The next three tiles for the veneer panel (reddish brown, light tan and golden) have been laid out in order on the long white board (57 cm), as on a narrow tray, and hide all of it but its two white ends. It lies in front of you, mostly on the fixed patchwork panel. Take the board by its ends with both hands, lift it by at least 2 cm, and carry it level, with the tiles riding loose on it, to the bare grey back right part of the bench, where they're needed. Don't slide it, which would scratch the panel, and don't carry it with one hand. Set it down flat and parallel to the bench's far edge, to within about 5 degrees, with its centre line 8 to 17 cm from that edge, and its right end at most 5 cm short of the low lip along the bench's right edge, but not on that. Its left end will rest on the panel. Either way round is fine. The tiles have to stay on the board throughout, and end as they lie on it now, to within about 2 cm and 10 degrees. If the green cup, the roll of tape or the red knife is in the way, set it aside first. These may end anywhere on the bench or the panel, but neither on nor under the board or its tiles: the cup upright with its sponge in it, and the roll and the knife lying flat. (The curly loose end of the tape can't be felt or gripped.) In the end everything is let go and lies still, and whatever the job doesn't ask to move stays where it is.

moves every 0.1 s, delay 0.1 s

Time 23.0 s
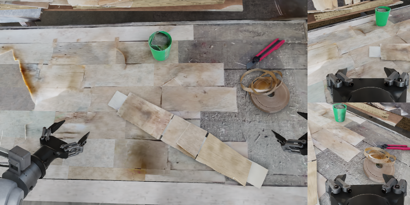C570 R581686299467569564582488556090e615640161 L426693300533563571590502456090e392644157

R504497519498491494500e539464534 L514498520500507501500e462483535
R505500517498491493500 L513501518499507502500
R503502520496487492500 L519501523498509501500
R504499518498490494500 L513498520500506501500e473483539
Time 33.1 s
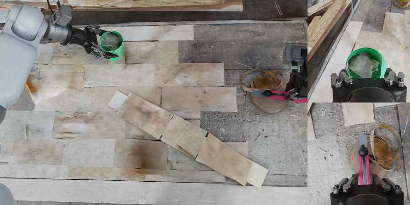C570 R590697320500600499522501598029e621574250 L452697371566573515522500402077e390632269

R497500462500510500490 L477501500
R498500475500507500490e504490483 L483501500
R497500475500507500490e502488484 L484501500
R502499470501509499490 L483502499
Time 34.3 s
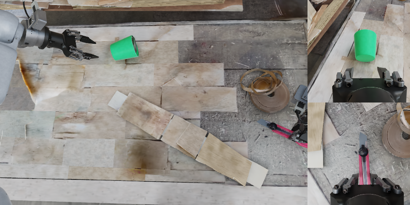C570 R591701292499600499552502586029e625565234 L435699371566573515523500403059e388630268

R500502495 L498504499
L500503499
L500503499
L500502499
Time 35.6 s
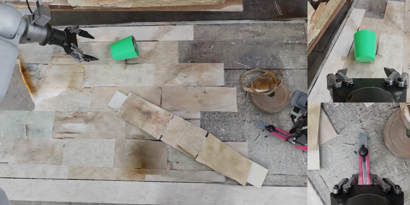C570 R591708290500600499552501585029e622564240 L436698371559579514523499403089e388628269

R501510500e487492518 L524493505498502518500e513478520
R499508500e483488522 L523493504498502518500e517477521
R503504499 L519495503498502519500
R501502498 L520495503497502518500
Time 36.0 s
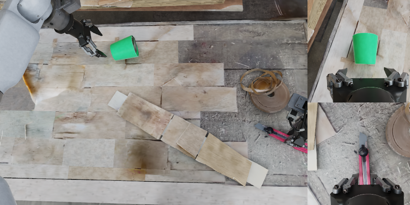C570 R592711290500600499552501585029e618562246 L443696372537593509522500403089e394620277

R500501500500500499530e485489514 L520496503497501517500
R500501501500500499530e481486517 L520495504497501518500
R501499499500499499530 L517496504497501518500e541473524
R501498498500500500513 L518496505497501518500e547472523
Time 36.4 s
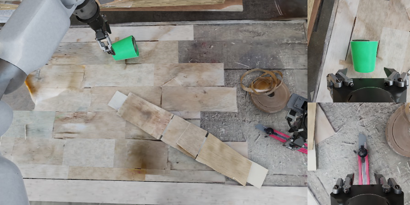C570 R592712290501600499552500585054e614559249 L451695373512599502520500402089e408613287

R499492499500500501508e485485507 L510498505498500519500
R499488500e481480507 L510500504498500519500
R501483501500500499509 L507506503498500513500
R500482501500500499508 L505510503499500507500
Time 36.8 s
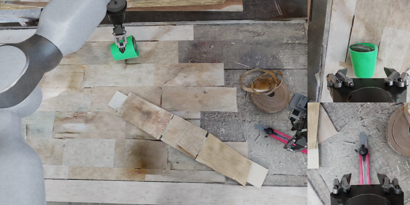C570 R592708290500600499552501585067e611555249 L457695374487599497519500402089e426606295

R500483501500500500505 L498511502499499504500e518496503
R500487501 L500510500499499503500e516494502
R501491501e483485505 L498503503501500504500
R500493501e482486508 L497503502
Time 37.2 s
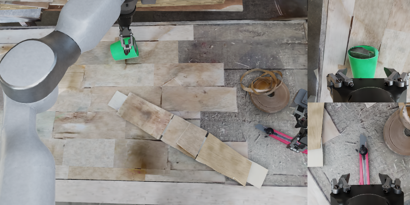C570 R592703290499600499552501585073e609551246 L458699374481598495519499402089e435606297

R501494500 L499505501
R500495501 L499507501
R500495501 L498508500
R500495501 L499507500e503496500
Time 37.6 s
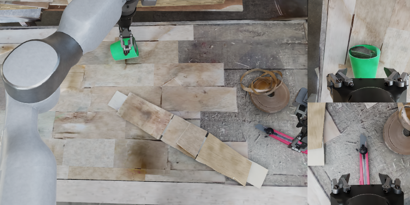C570 R592701289500600499552501585073e606548247 L457700375480598496520500402089e436606297

R500495501e487491505 L499506500e504494501
R500496501e486491506 L496502502
R500498501 L498500502
hold
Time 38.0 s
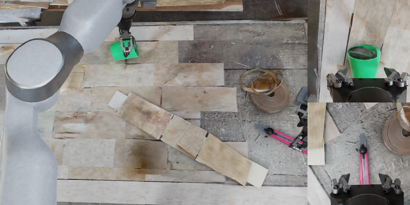C570 R592700290500600499552501585073e604546247 L457703374480598496520500402089e437605297

hold
hold
hold
hold
hold
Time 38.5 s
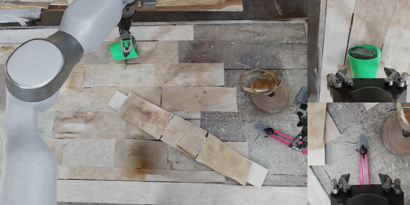C570 R592699290500600499552501585073e603545248 L457703375480598496520500402089e437605297

hold
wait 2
L499508500
L498516500
L497522498
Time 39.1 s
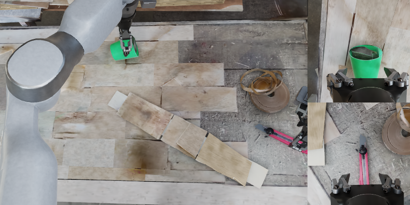C570 R592699290500600499552501585073e602545248 L456704375480598497519501402089e437606297

L497522498
L498513499499500500466
L500505498499500500466
L501501499500499500475
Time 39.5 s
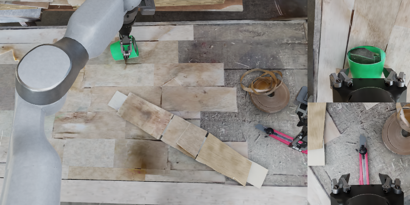C570 R592699290500600499552501585073e602545248 L455710375480598496519500402077e438610297

L500501499500499500483
L500501499500500500483
L500501499500500500483
L500492499
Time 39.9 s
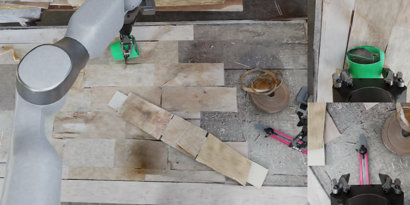C570 R592699290500600499552501585073e602545248 L456710375480598496519500402073e438610297

L500483499
L499476501
L498475502
L498485501e499485500
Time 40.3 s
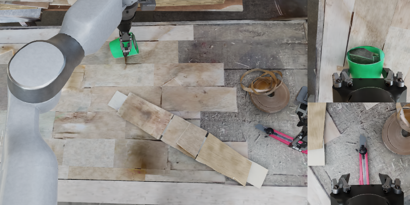C570 R592699290500600499552501585073e602545248 L456704375480598496520500402073e437606297

L499494501e502490500
L497499501
hold
hold
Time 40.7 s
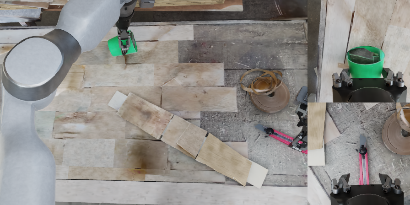C570 R592699290500600499552501585073e602545248 L455702374480598496520500402073e436603297

L500498501
hold
hold
hold
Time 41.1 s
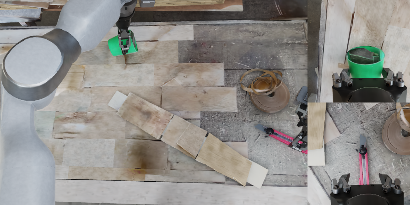C570 R592699290500600499552501585073e602545248 L456701375480598496520500402073e435603297

hold
L498500500501499495490
L496500500502499491490
L491498500504497487490
L494498498505497483490
L494498496505498482490
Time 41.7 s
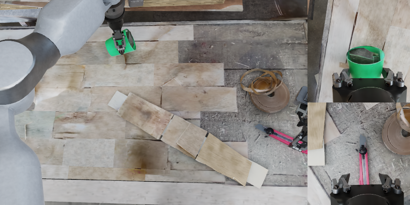C570 R592699290500600499552501585073e602545248 L453701375494600501523502403073e423602294

L494499496505498482490e449502480
L496500495505498482490e454505479
L492499496505497483490
L492499496505497482490
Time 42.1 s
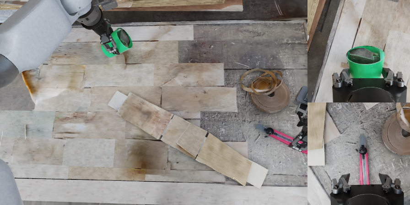C570 R592699290500600499552501585073e602545248 L451700375519598511528505404073e402604285

L493500496505498482490
L493500497505497482490
L493499497505497482490
L492499497505497482490
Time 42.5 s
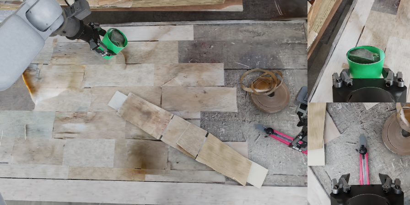C570 R592699290500600499552501585073e602545248 L448700374543588520533506406073e389610275

L491500497505497483490
L490500497505497483490
L490500498505496482490
L488500499505496483490
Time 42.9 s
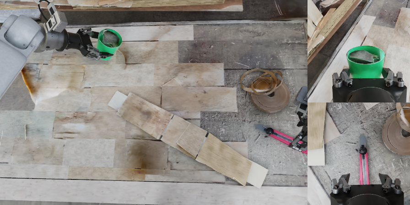C570 R592699290500600499552501585073e602545248 L446698374563572529538505407073e381616265

L488501498505496483490
L489500498505496483490
L488502498505496483490
L488503498505497483490
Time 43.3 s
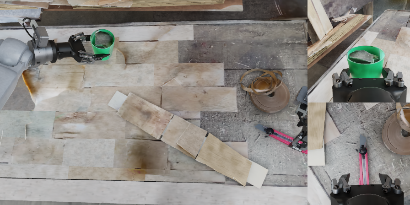C570 R592699290500600499552501585073e602545248 L443697373577551539543503410073e378623259

L489504498505497483490
L492511499503497489490e507525496
L494516499501498495490e507520498
L497511500
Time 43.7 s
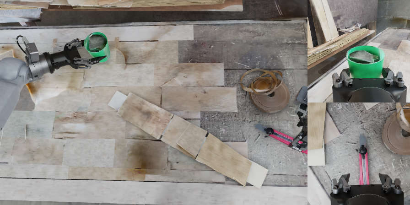C570 R592699290500600499552501585073e602545248 L440699373583533544547501412073e379631257

L498507500
L499505500
L500506500
L500506499
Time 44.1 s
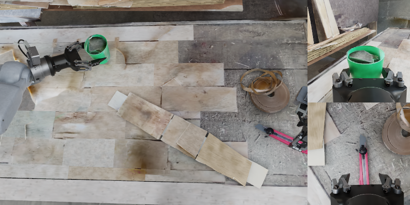C570 R592699290500600499552501585073e602545248 L439702373583532545547500412073e381634257

L500506499
L500506499
L501506499
L500504499
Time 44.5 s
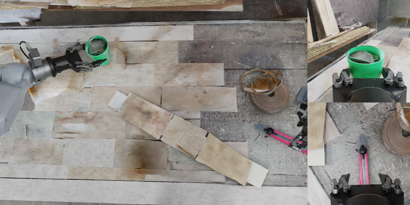C570 R592699290500600499552501585073e602545248 L439704373583532545547500412073e382635258

hold
hold
hold
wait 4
L500500500500500499518
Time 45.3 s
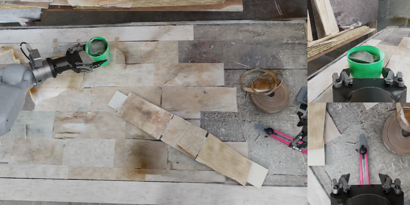C570 R592699290500600499552501585073e602545248 L439705373583532545547500412073e382636258

L500500500500500499518
L500500500500500500515
hold
hold
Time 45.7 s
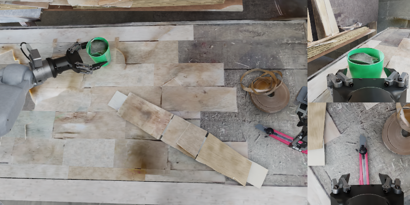C570 R592699290500600499552501585073e602545248 L439705373584531545547500412089e382636258

hold
hold
R499500499 L492498497
L485495493
R497500498 L475492488
